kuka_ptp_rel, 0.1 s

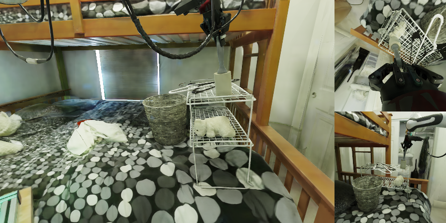R joints -22 23 25 -64 -16 113 12, 772 -70 559, 43 -11 -90, 20 98 -2, 18. Camera 217 -476 507, 57 76 -30, 80 -61 -1

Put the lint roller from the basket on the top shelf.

PTP_REL {A1 -0.04, A2 -0.10, A3 0.02, A4 -0.14, A5 0.00, A6 0.01, A7 0.02}
GRIP(0.1)
